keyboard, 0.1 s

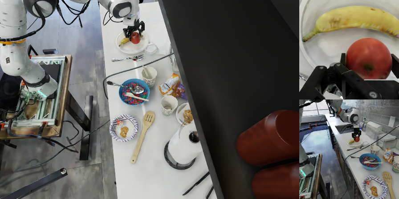R -90 947 943, 2 100 0, 87 -2 49, 72. Camera 1010, 1 89 45, 100 -1 0

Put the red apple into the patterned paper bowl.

> r7 s1 x41
